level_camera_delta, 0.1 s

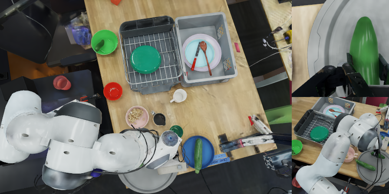R 108 1080 -181, 1 92 -40, -99 -4 -12, 37. Camera 1114, 0 99 16, 100 0 0

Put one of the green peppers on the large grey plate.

R514509502498498495501
